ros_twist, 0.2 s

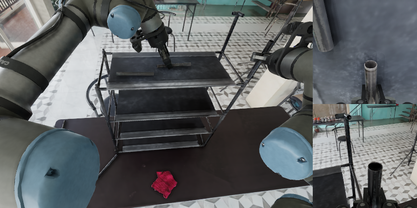R 499 -445 671, 86 -28 -42, -30 -95 1, 15. L 621 -154 562, 0 -44 -90, 100 0 0, 14. Camera 74 -4 945, 65 -13 -75, -13 -99 6

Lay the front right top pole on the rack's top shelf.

right_twist: {linear: {x: 0.000, y: 0.000, z: 0.012}, angular: {x: 0.00, y: 0.00, z: 0.00}}
right_gripper: {position: 0.000}
left_twist: {linear: {x: 0.000, y: 0.000, z: 0.000}, angular: {x: 0.00, y: 0.00, z: 0.00}}
left_gripper: {position: 0.000}
